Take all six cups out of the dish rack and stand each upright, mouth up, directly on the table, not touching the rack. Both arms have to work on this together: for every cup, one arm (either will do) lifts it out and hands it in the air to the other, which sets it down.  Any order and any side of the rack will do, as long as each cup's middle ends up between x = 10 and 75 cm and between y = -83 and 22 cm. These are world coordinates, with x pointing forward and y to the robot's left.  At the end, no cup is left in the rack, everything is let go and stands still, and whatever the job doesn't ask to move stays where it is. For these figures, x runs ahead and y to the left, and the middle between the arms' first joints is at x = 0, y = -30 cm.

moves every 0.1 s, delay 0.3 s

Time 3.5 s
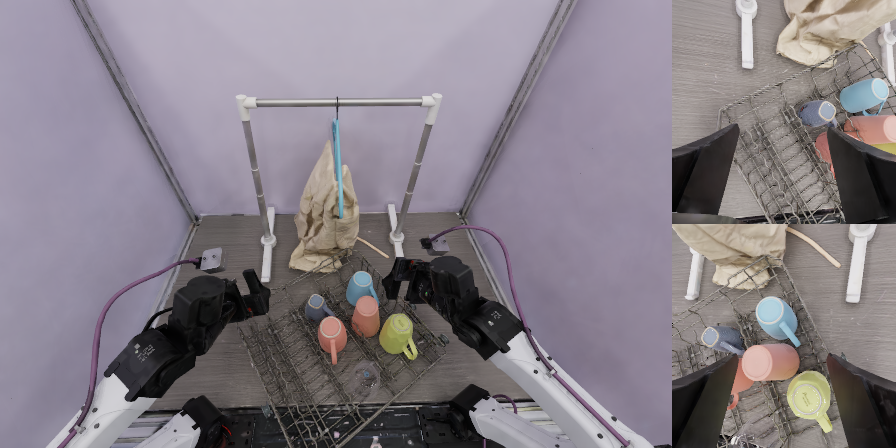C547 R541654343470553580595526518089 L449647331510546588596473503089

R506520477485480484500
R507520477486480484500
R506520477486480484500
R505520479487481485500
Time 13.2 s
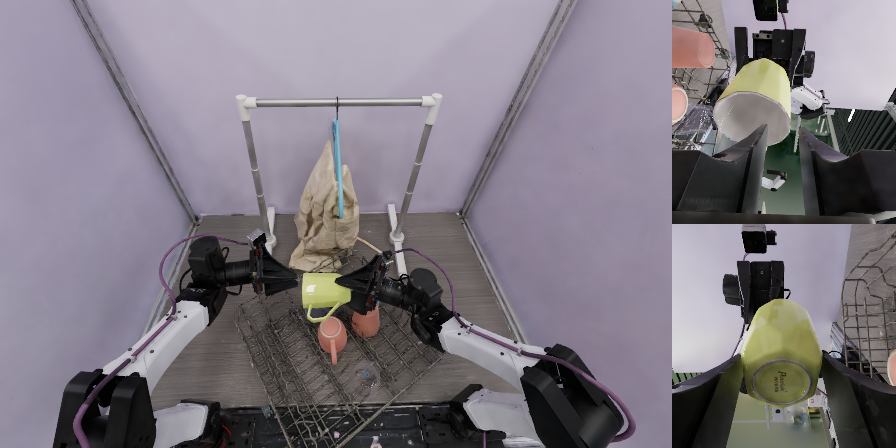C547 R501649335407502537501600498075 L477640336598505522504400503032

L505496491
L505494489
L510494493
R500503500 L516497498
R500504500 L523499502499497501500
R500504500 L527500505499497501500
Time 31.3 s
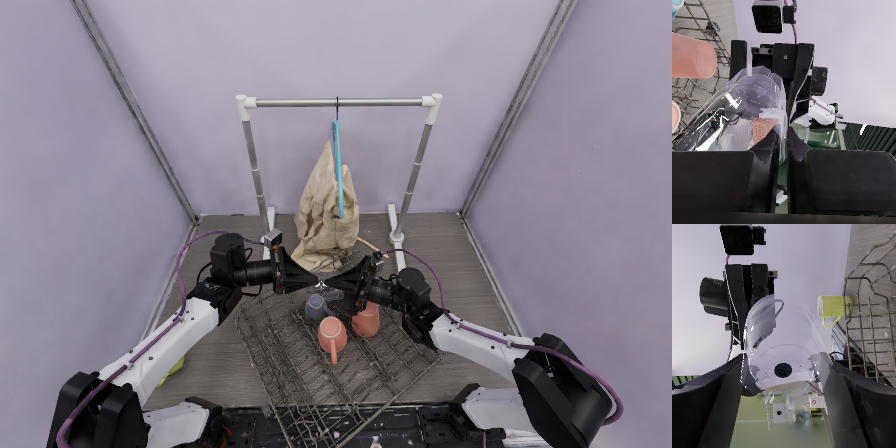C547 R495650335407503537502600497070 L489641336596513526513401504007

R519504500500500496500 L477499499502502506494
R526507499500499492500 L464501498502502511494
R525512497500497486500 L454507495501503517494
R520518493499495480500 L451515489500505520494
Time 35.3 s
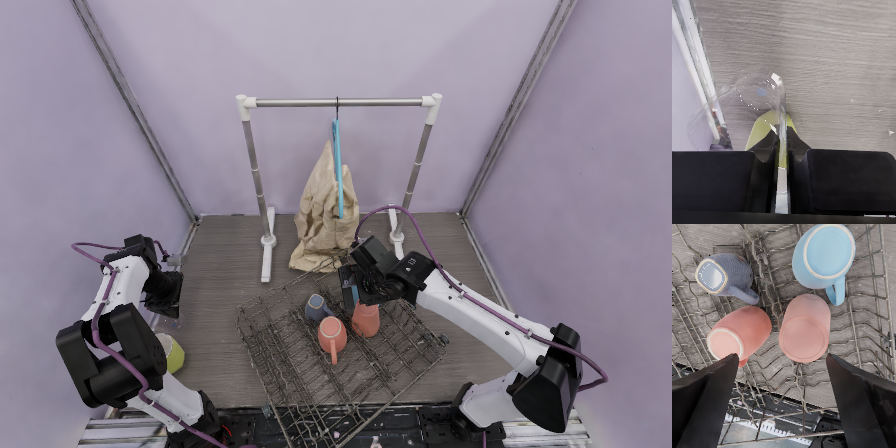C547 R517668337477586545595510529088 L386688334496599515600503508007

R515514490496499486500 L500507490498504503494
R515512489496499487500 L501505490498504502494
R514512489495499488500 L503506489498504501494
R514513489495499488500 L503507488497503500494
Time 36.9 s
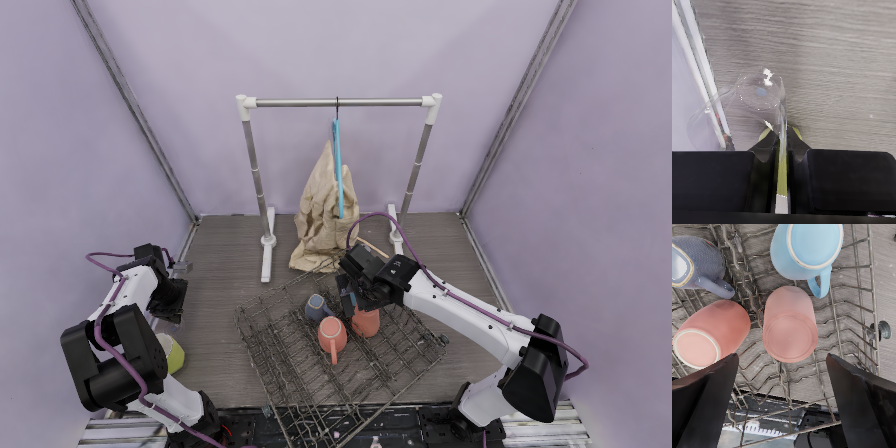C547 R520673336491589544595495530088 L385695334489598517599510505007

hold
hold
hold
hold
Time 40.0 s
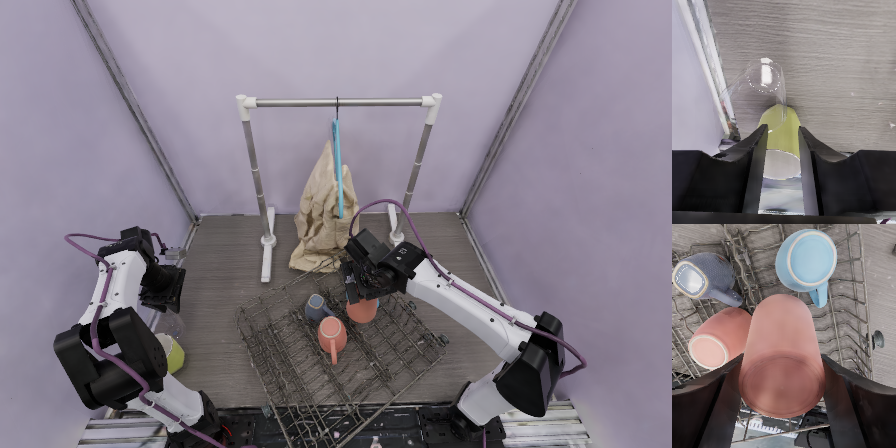C547 R519665340481589542595507530069 L389680335500599516600499505031

R487474491497502524490 L551475496500500475500
R487478493498502523490 L549475498501500477500
R486480494499502524490 L551473498501500476500
R483480494499502526490 L553471498501499476500
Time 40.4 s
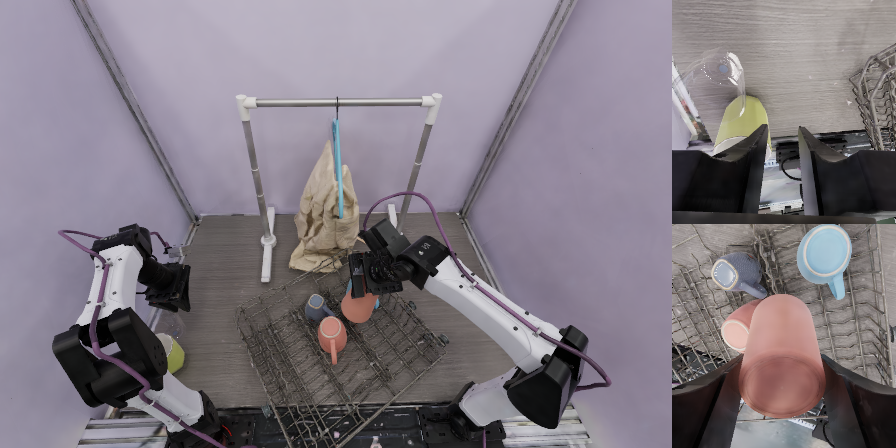C547 R519660338468587538594523526069 L398676334517597515598482505031

R483479496500502525490 L549472498501499477500
R483477497500502526490 L551469498501499476500
R481475498500502527490 L552467498502499475500
R482475498501502525490 L548467498502499477500
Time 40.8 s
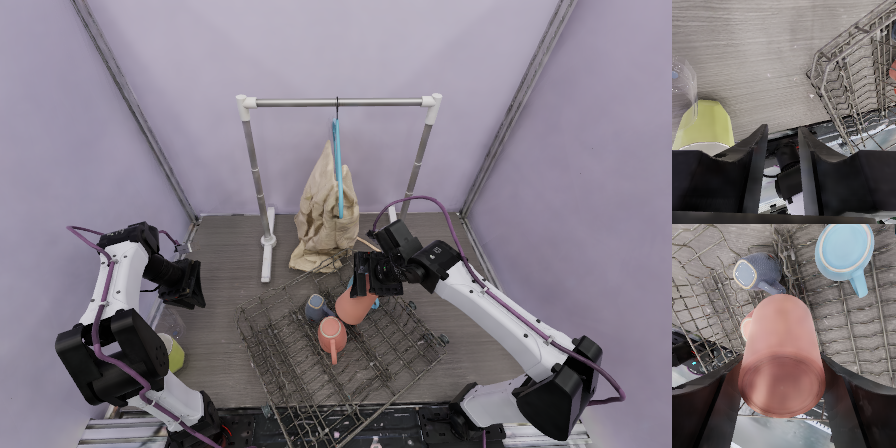C547 R517660337456583535590539522069 L410672335534593515594465505031

R482474498500501526490 L550465498503499476500
R481472498501501527490 L552463497503498475500
R483473498501501526490 L548463497504498477500
R483472497501501527490 L551462495503498476500
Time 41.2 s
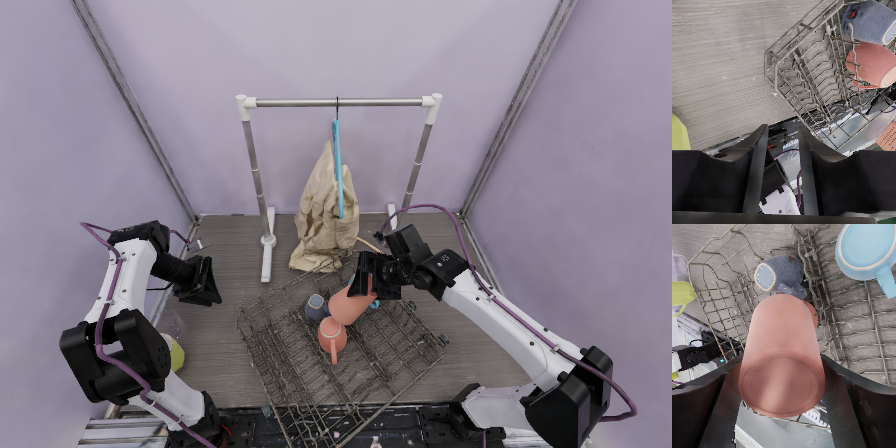C547 R515660336442574534581556516069 L424668335551585515585448505031

R482470497501501528490 L552462494503498475500
R483469498502500526490 L548466494502498476500
R483468498502500527490 L549466495502498474500
R483467498502500528490 L549464497503498474500
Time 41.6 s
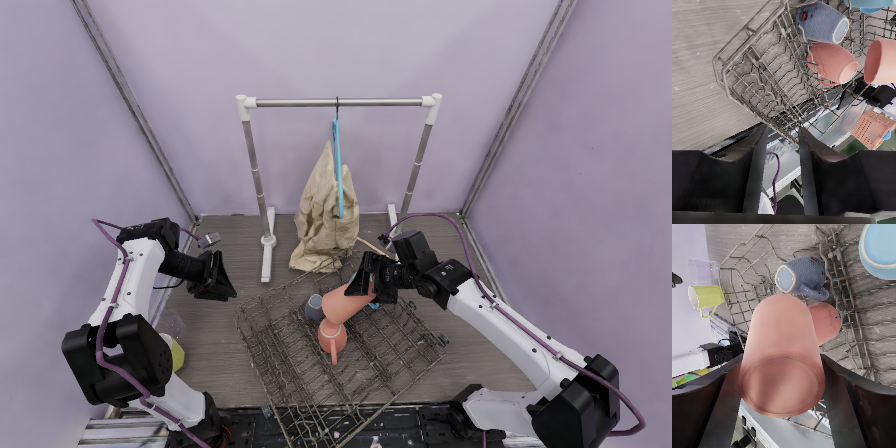C547 R512660336431564533570571510069 L436661336564575517575435505031

R485468498502500526490 L545466498503498475500
R485467498502500527490 L547463499504499475500
R484464498503500528490 L547462500504499474500
R486465498503500526490 L543463500504499475500
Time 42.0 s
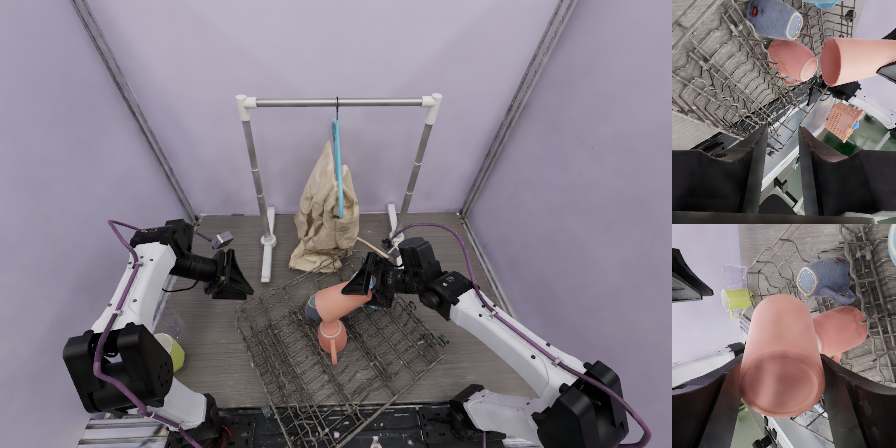C547 R510660336421552533557582505069 L449657335576563517563422507031

R487464497504500526490 L541463499504499475500
R488462498504500525490 L537463500504499475500
R490463497505500524490 L534464500504500476500
R491464497505499521490 L527466501505501480500
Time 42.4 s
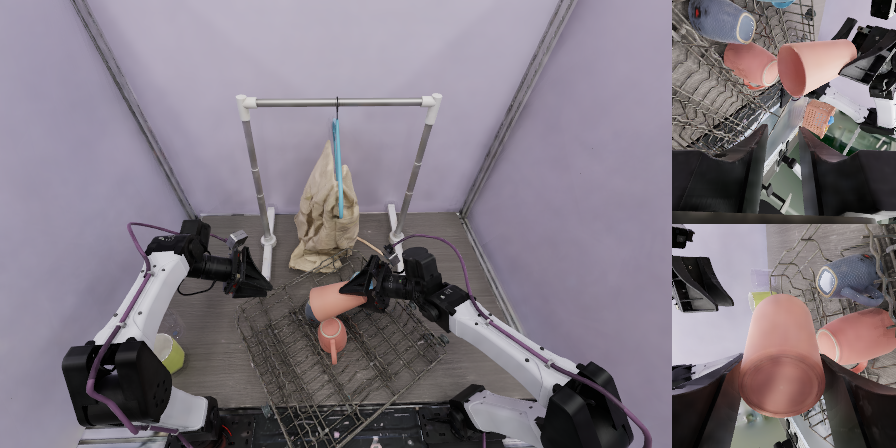C547 R507659336415540534543590500069 L460653336584551518550414508031

R492464497505498521490 L522467501506501481500
R493465496505498520490 L517470500506501482500
R493470495504498518490 L516472497505502482500
R494474496504498516490 L514472496506503484500
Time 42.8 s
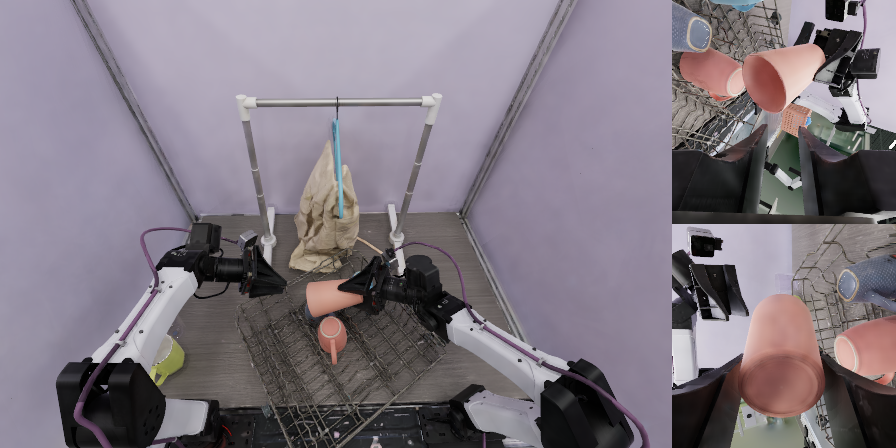C547 R505657336411526537527596497069 L470648337591536522535407509031

R494476496503498515490 L512472496507504485500
R494478496503498513490 L509474495507504488500
R494479495503498513490 L508475494507504488500
R494478494503498513490 L508476493507504488500
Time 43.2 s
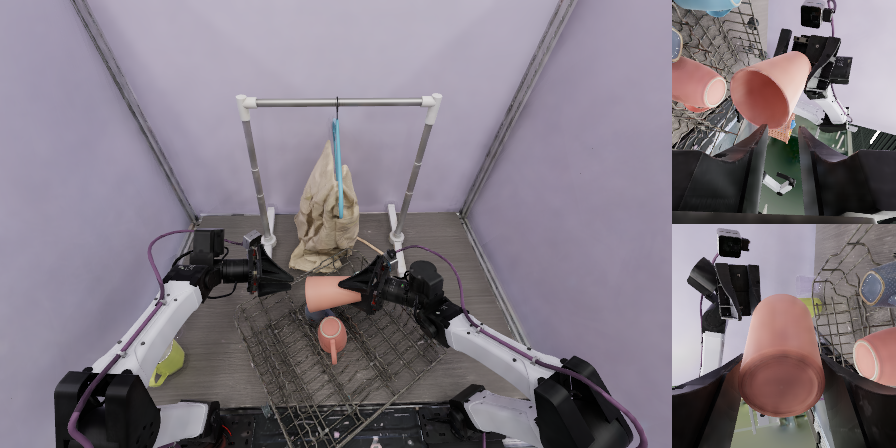C547 R505655337409516538516599497069 L474646338593526524525404510031

R495479495503498512490 L507478492507505489500
R496480495504498509490 L505479492507505492500
R496480495504498507490 L502479492507505494500
R496481495504498506490 L501483492507504496500
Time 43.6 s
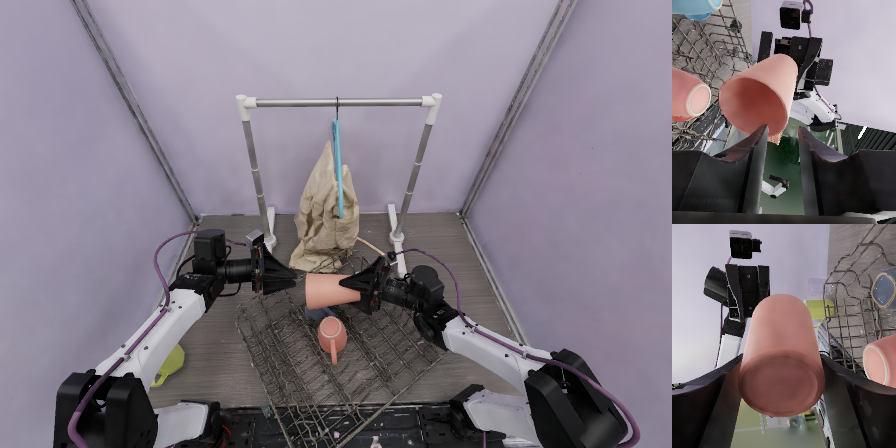C547 R504654337409509539507600495069 L476645338595517525515402510031

R496484495503498505490 L500486491506504497500
R497486495503498504490 L500488490506504497500
R498490497503498502490 L500490491505504498500
R499493498 L500494493503503499500
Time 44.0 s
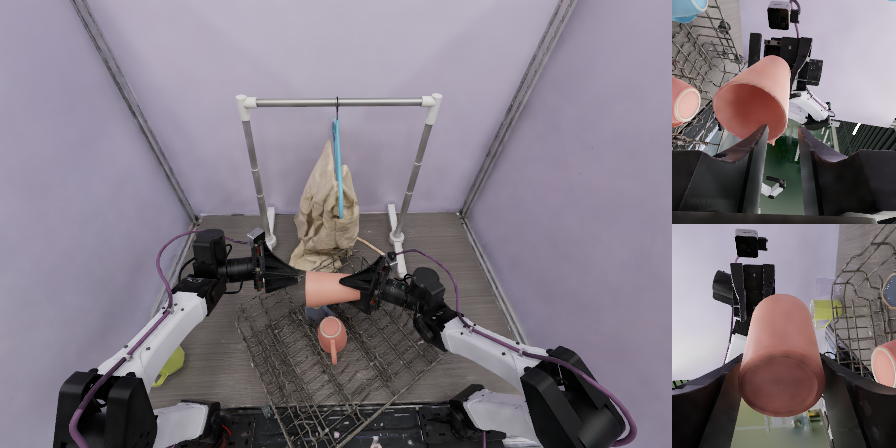C547 R504652337408505539504600496069 L477642339596514525512401508031

R500495498 L500498497
R500496499
R500496499
R500496500
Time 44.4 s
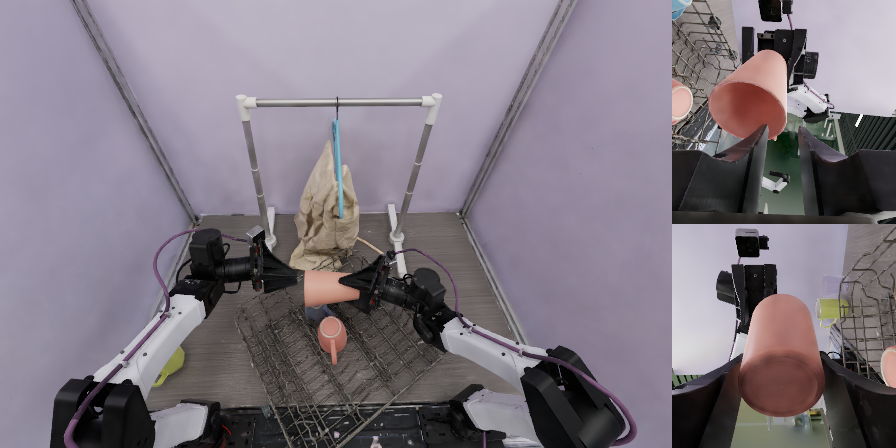C547 R503650336408502538501600497069 L477639336597510522510401503031

R500496500
R500496501
R500496501
R500497501
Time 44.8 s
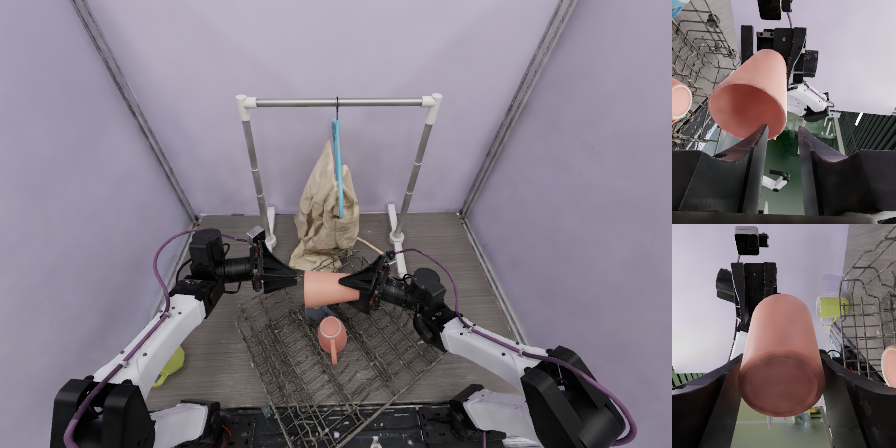C547 R503650336407502537501600498069 L477639336597510522510401503031

R500498501 L500499502
L500499502
L500499502
L500498502
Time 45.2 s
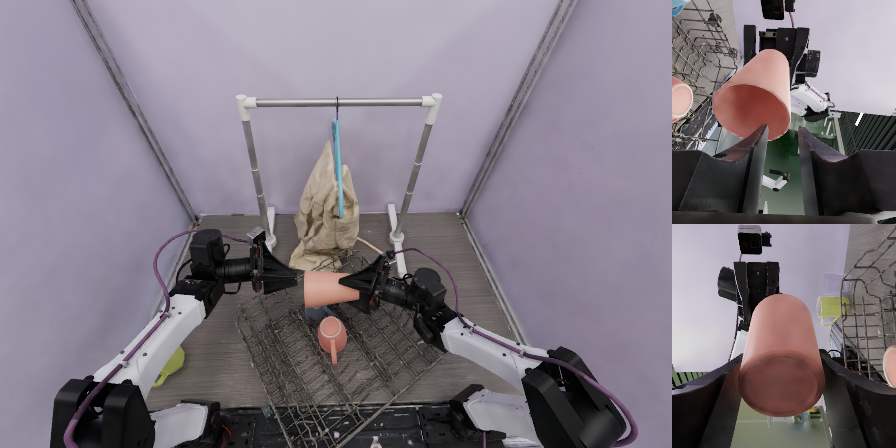C547 R503649335407502537501600498069 L477640336597511522510401504031

L500498502
L500499502
hold
hold
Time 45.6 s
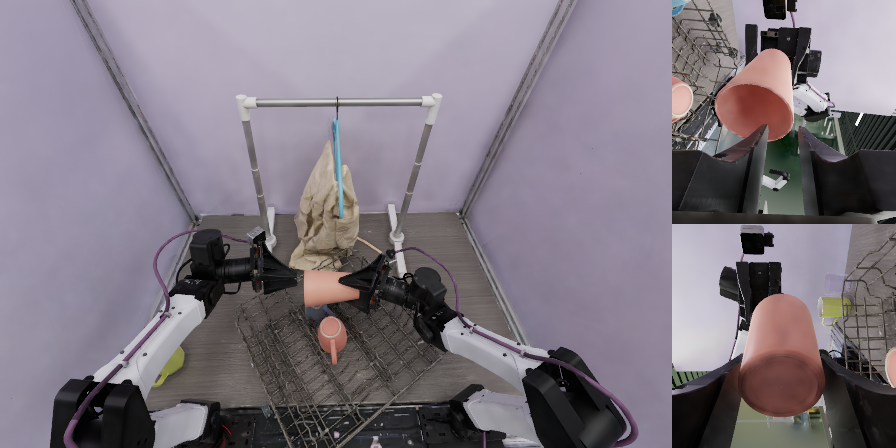C547 R503649336407501537501600499069 L477639336597511522510401503031

hold
L508501500
L515500499500498500500
L525499497
L531499497500495500500
L528500498499494500500
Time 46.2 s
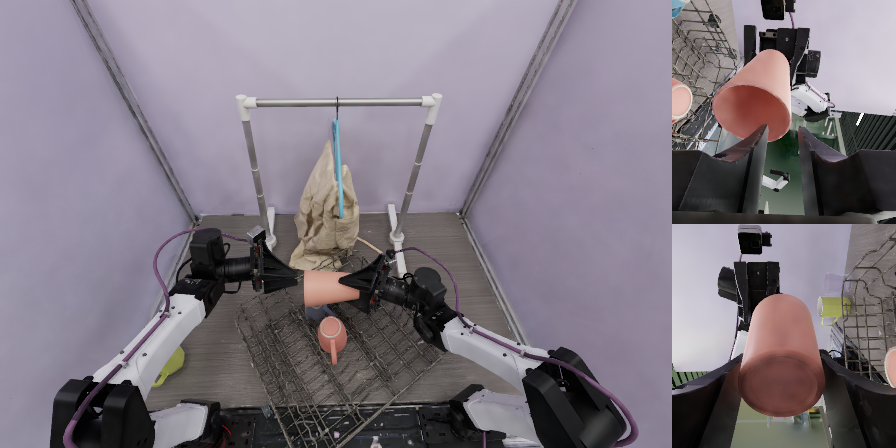C547 R503649336407501537501600498069 L479639336597511521511401503031

L522501499499494500500
L512501502499494499500
L505501502499495499500
L501501502499496499468
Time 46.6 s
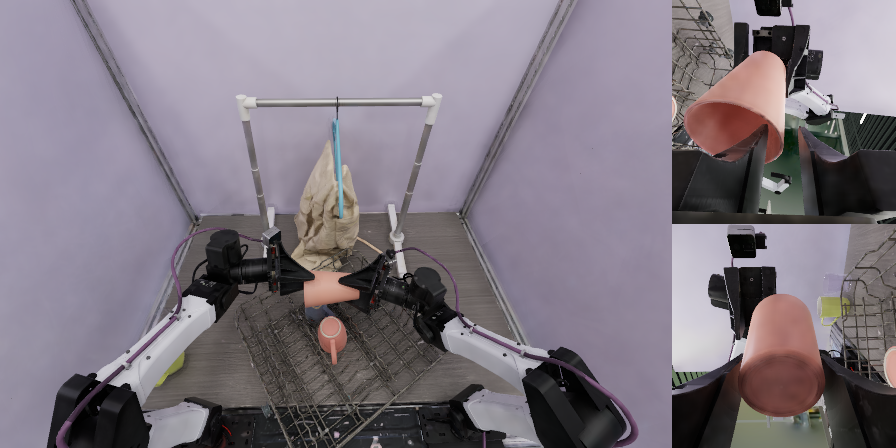C547 R503649336407502537501600499069 L489638334597512521512401502031

L500502500499497499468
L500502499499498499480
R499505500 L500501499501498499493
R499505500 L500501499501498499493
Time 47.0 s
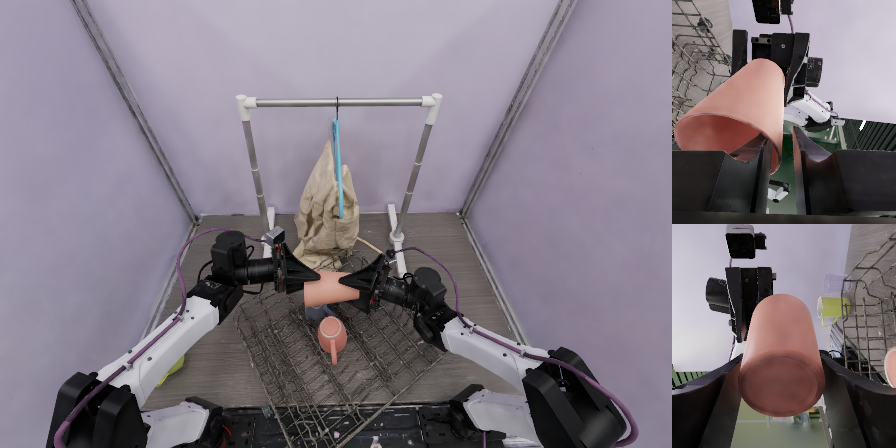C547 R503648336407500538500600500069 L490638335596512524512401504007

R499505500 L500501498502499499493
R500505501497500500520
R501505501497501500520
R506504502497501500519 L496501500502498501493
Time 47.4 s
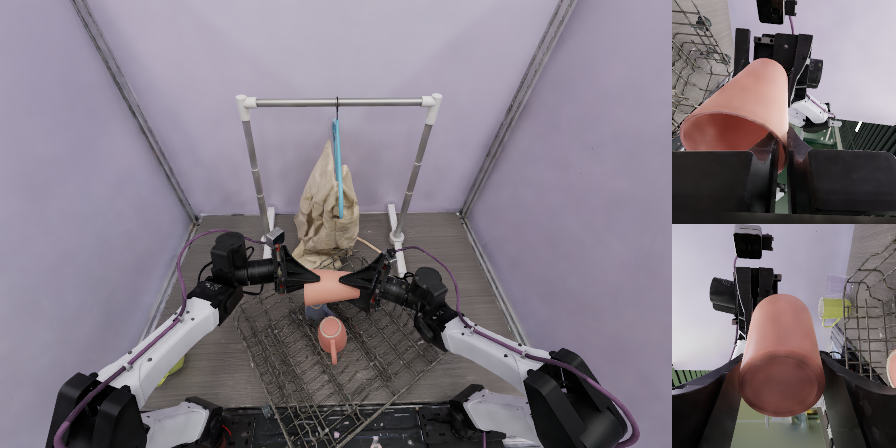C547 R503648335407500537501600501069 L490638335596512525511401505007

R510504501 L490500500501496501494
R518504500498500497500 L476500502501495506494
R526505500499501494500 L465501502500495511494
R523507497500501488500 L455506508499495517494
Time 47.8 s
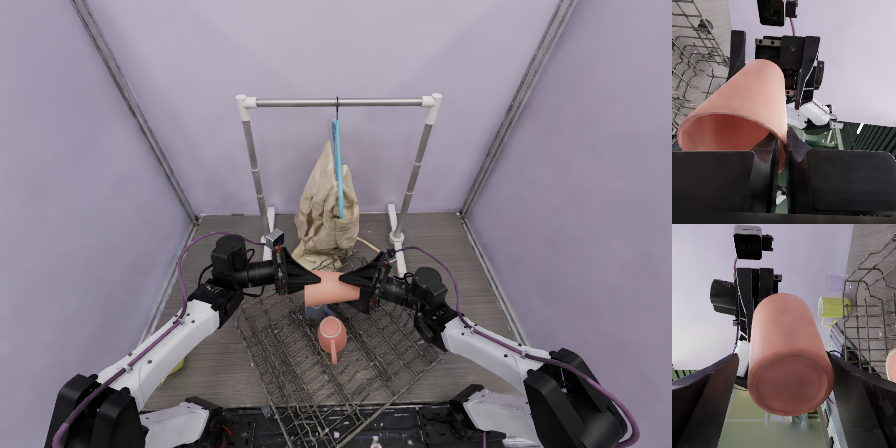C547 R503648335407501537501600500088 L490639335596512527511401503006

R514509494502499482500 L453506508499497521494
R506510494502498483500 L464505501498501517494
R501513495502499481500 L465513499495503517494
R498520493501499479500 L463520499492503517494
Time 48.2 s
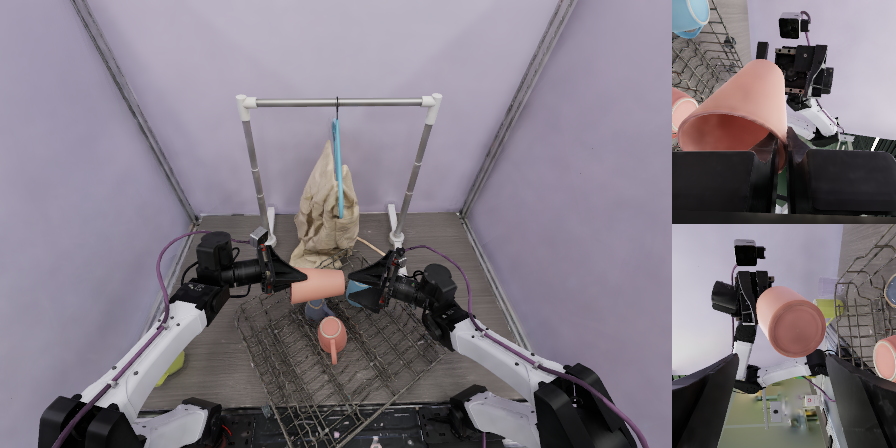C547 R510648336408508539508600499088 L478639339590523537524403501006

R497520493501500480500 L465517501493502516494
R496517494503501479500 L461513502495502516494
R497518495504502478500 L461512500495502517494
R498516497504502479500 L464510501495502515494
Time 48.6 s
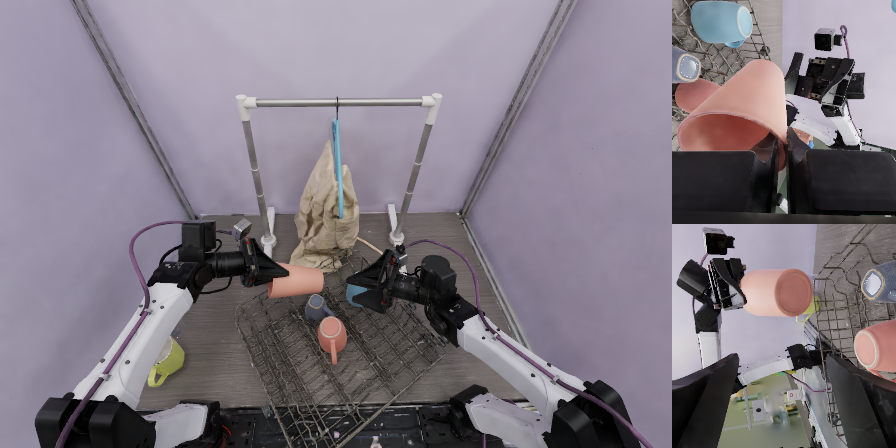C547 R509650335409520537522598501088 L469642342585537538539408502006

R498516497504502479500 L461511502495501516494
R499518498504503477500 L460512501495502517494
R500519499503503479500 L464509501495502515494
R499521499503503478500 L461509503495502515494
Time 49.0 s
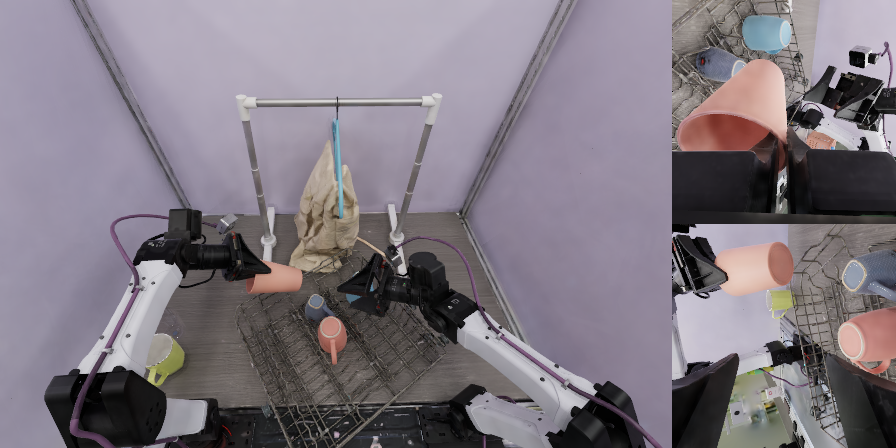C547 R506653332414534536539592504088 L457646345576552539555417503006

R500523501503504477500 L460510502494502516494
R500521501503503478500 L464508501494501514494
R500519501503503478500 L461508502494501515494
R501519501504503477500 L460509502494502515494
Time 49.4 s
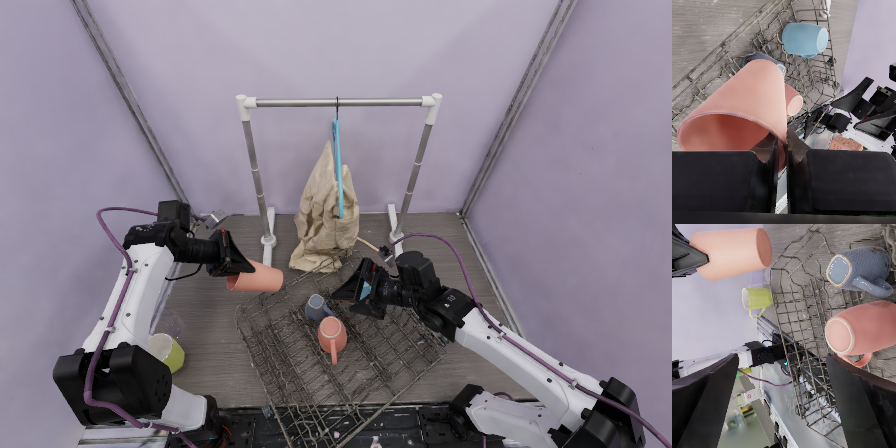C547 R504655329421548538554584508088 L445649348566565538569428503006

R502518501503503478500 L463507502494501514494
R501519500504503477500 L461509503493501514494
R502519501504504477500 L460509502492501515494
R503518502504504478500 L464507502493501514494
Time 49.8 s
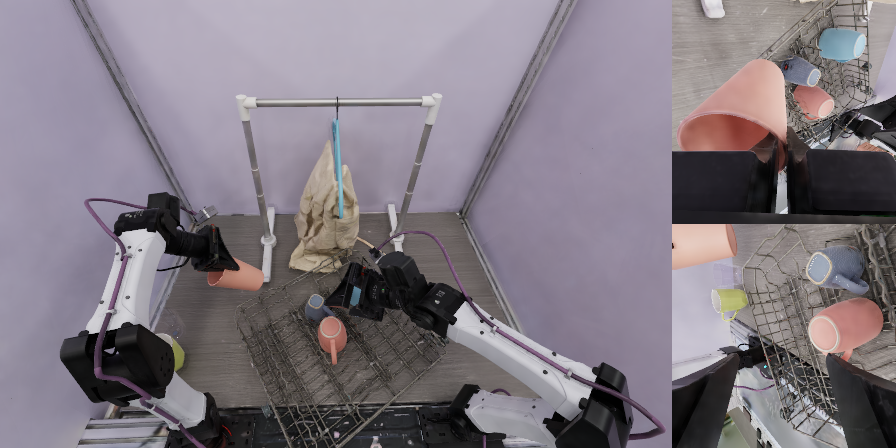C547 R502659328430560539568572510088 L433652352553576537581441504006

R503517501504503478500 L460509503493501515494
R504517502504504477500 L459510501492501515494
R504515502504503478500 L462508501492501514494
R503516501504503477500 L460512502491500514494
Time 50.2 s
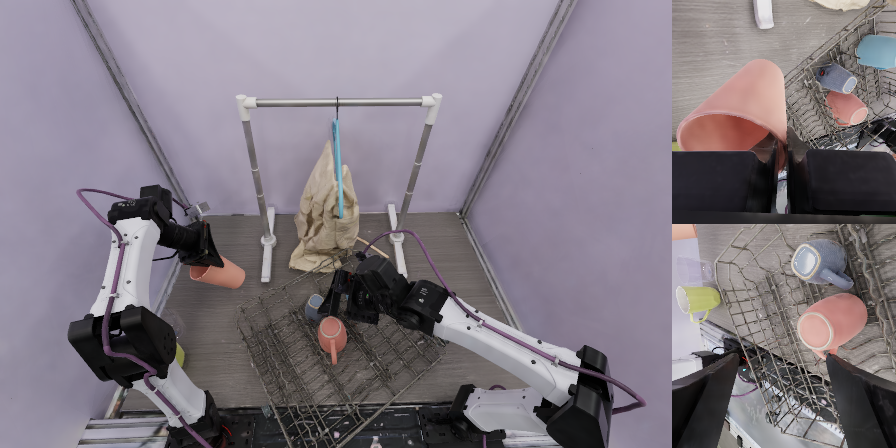C547 R499663325444572541581557512088 L421656356538586535591458504006

R505517501505503477500 L460515501491500515494
R506516501505504478500 L462515500491500514494
R507517500505504477500 L463522500491500515494
R507517501505504477500 L465527500491500516494
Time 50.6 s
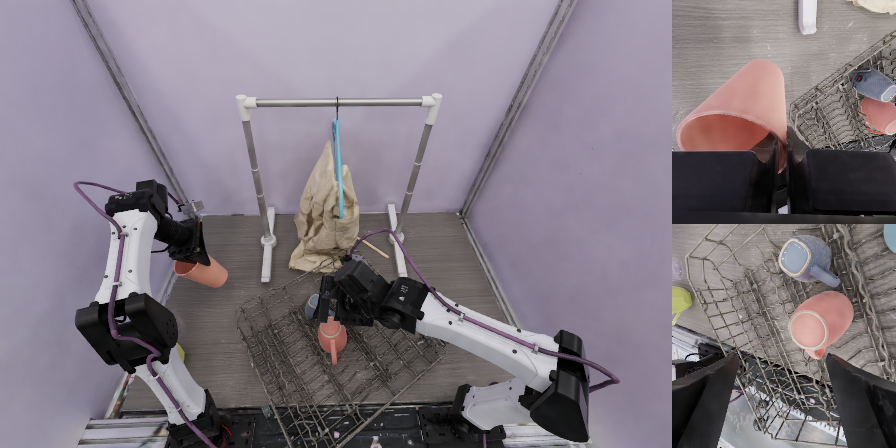C547 R497666324455578543589544514088 L410658359526591532596472504006

R507516502504504478500 L468530501492500515494
R509518502504505477500 L472537501492499515494
R511518503504505478500 L477541501492499514494
R511516503505505480500 L481539501493499513494
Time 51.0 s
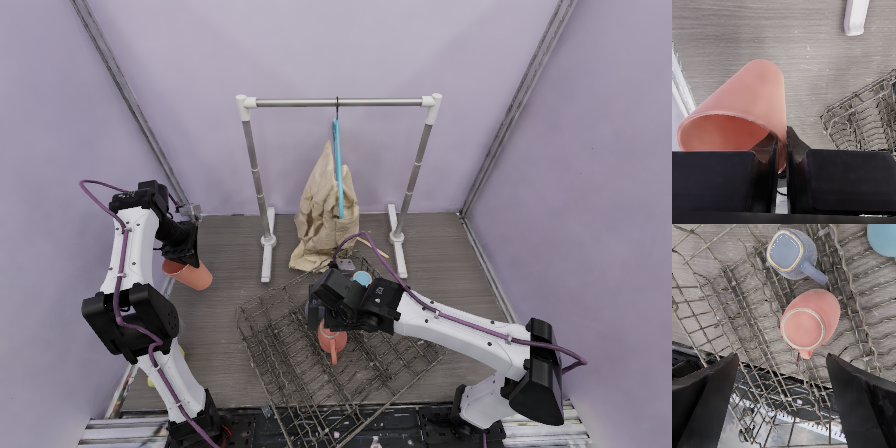C547 R494670322471584546596524517088 L399665361509596526599490504006

R512514503505505483500 L485531502494499511494
R512511504505505485500 L489525502496499508494
R512509505504505487500 L492522501496499505494
R511508506504504488500 L495521498495499503494
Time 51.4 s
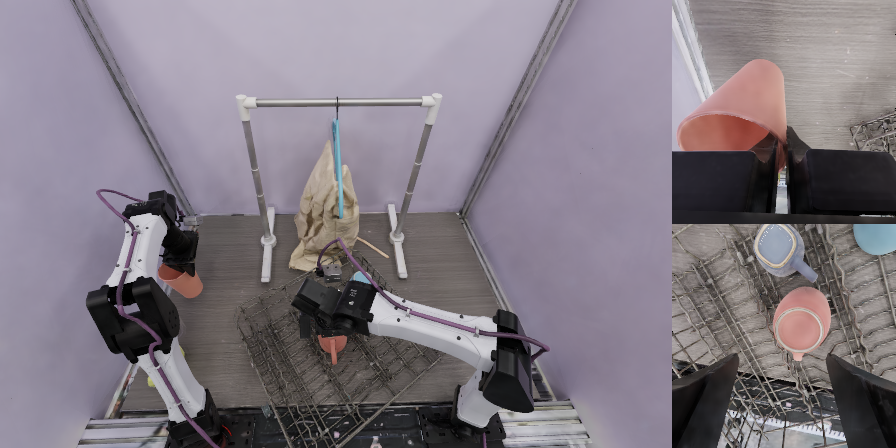C547 R494675321485587548598508517088 L393676361496598520600503505006

R511508505504504489500 L496518497495499502494
R510507504504503490500 L498517496495499502494
R509506504504503491500 L499515495495499501494
R509505505504503493500 L499515494495499500494
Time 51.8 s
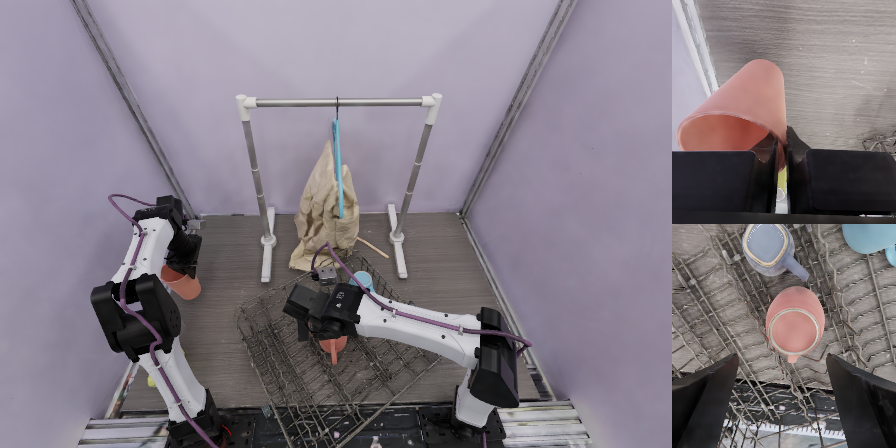C547 R494677322492587549599500516088 L392680362491598520600509505006

R509505505503503494500 L500515494496499499494
R509505505503503495500 L500514494496499499494
R509505505503503495500 L500511494495499499494
R509505504503503495500 L500506495496499499494
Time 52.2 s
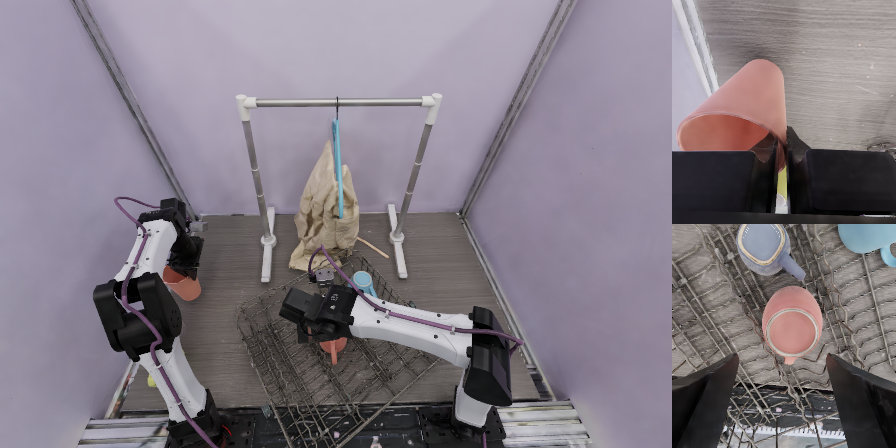C547 R494678321495587550599497516088 L391683362489598519599510504006

R509505504503503495500 L500505495496499499494
R509505505503503495500 L500505494496499499494
R509505505503503495500 L500505494496499499494
R509505504503503495500 L500505494496499499494
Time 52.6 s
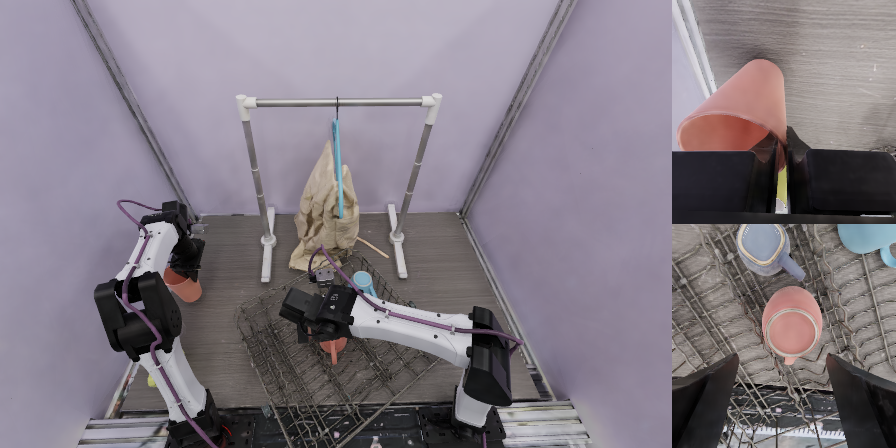C547 R494678321495587550599497516088 L391685362489598519599510504006

R507505502502502495500 L501504494496499499494
R506504500501501497500 L501502494497499499494
R504503499 L500500495
R502501498 L500498497
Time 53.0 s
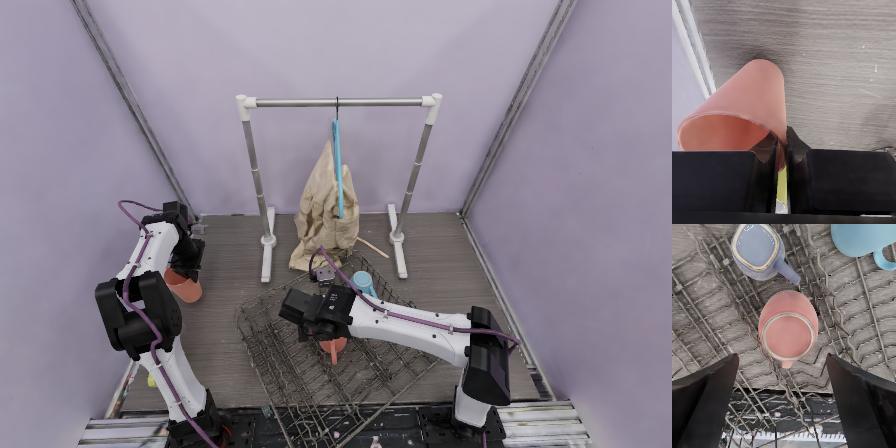C547 R495678323498585553599494513088 L391686362489598517599510504006

R502501498 L500498499
L500498500
L500498501
L500498501
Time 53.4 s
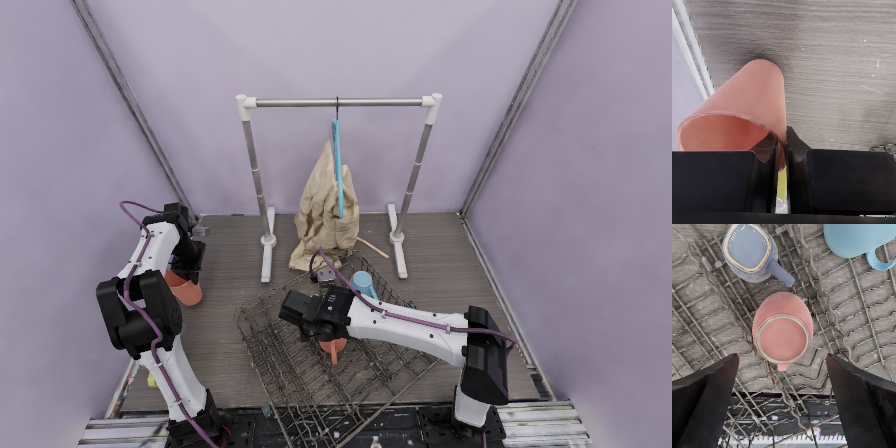C547 R496679323500585553599492513088 L392687361490598515599510504006

R499498500 L500498501
R499498500 L500498501
R499497500 L500498501
R499497500 L500498501
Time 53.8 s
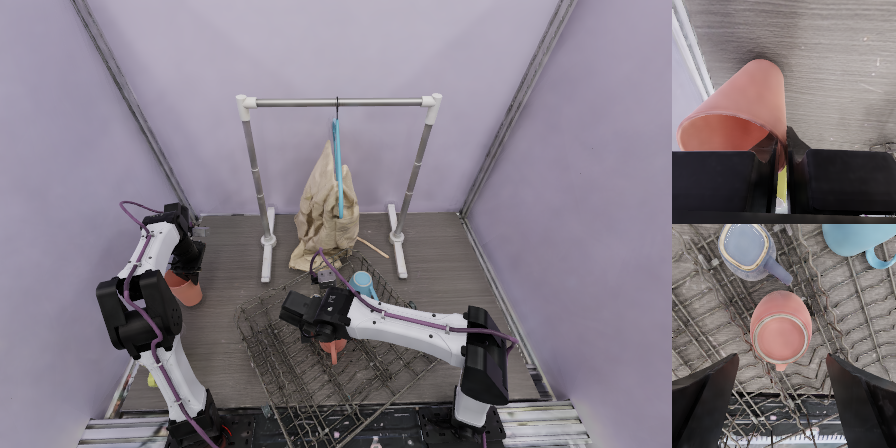C547 R497680323501585553599491513088 L392687360490598515599510504006

R499497500 L500498501
R499498500 L500498501
R499506502 L500500501
R499515504 L500502501501499499494
R499527507 L499505501501499498494
R496535510 L499508501502500497494
R494532512500499503500 L500510501502500497494
R493528514500500504500 L500511501502500497494
R492520513500500503500 L500509501501500497494
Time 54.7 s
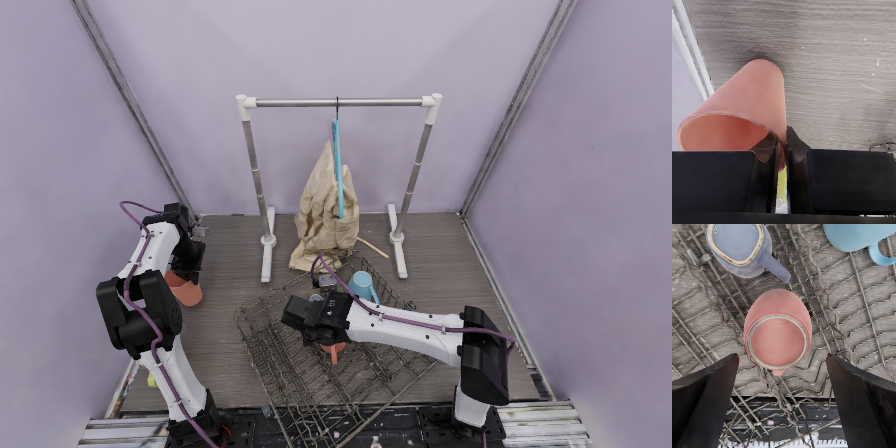C547 R498685322502585552599490513088 L392687360490598515599510504006

R492516509 L501506502502500497494
R494513506 L500505501
R496513505 L501505501
R498513504498499499460 L501505500501501498526
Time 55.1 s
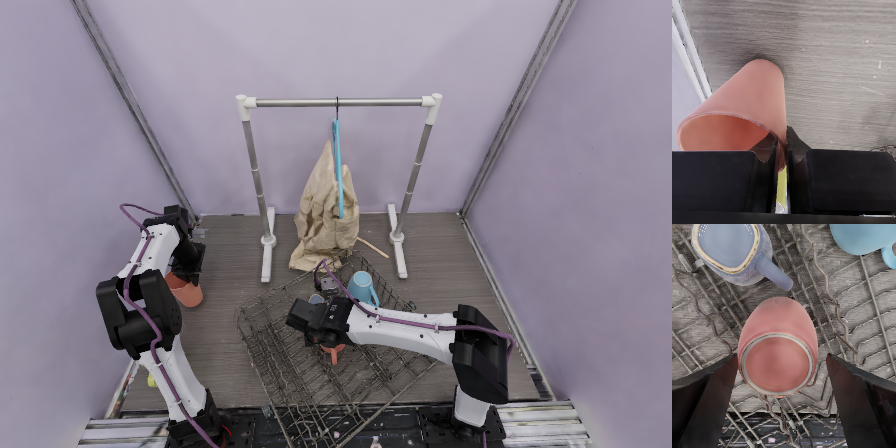C547 R497691325499584554599493512088 L391688360491598515600509505006

R499513503498499499460 L501505500500501498526
R500513503497499498460 L501505500500501498523
R499513503497499499460 L501503500
R498506502497499499460 L501497500501501499500
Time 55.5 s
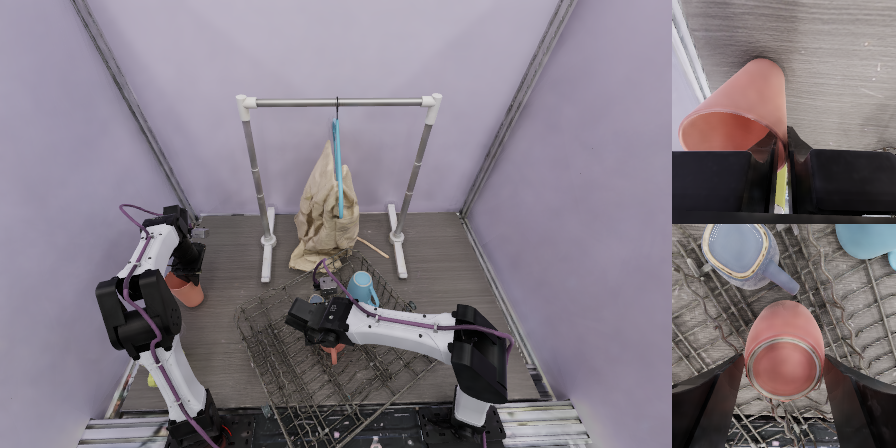C547 R497691325498584554599494513066 L391689361491598516600508505029

R498499502497499499460 L501490499
R497479500 L500473500502501500500
R496460498497499500490 L500457500503501500500
R495444497498500506490 L502446500504501496500
